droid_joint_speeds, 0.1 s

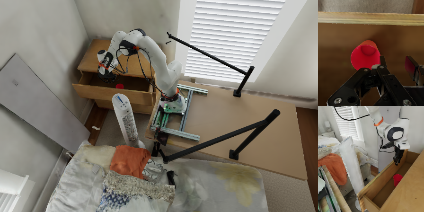R joints -15 45 0 -105 3 149 64, 601 -153 759, -3 3 -100, 99 16 -2, 36. Camera -160 864 2065, 15 -55 -82, -96 -27 0

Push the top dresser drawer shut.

[0.23, -0.17, -0.03, -0.25, 0.01, 0.16, 0.24, 0.59]
